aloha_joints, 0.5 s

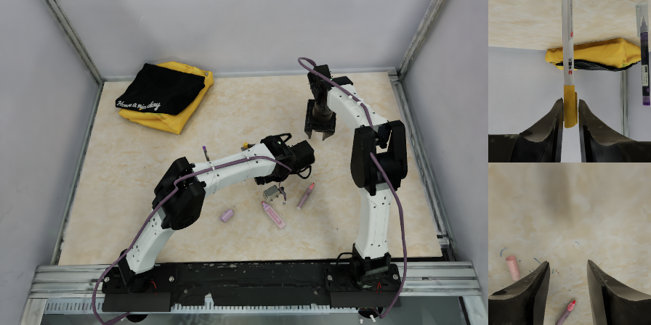R joints 11 121 100 -55 7 21, 429 -223 72, 26 -6 -96, -19 -98 1, 36. L joints -60 130 112 -74 -43 87, 340 -3 129, 57 35 -74, -52 86 1, 12. Camera -162 -26 962, 49 4 -87, 0 -100 -4
[-1.045, 2.269, 1.949, -1.296, -0.743, 1.521, 0.14, 0.198, 2.106, 1.747, -0.957, 0.119, 0.363, 0.41]

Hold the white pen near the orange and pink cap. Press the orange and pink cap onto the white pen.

[-1.045, 2.276, 1.927, -1.279, -0.739, 1.521, 0.00, 0.198, 2.106, 1.747, -0.957, 0.121, 0.363, 0.41]
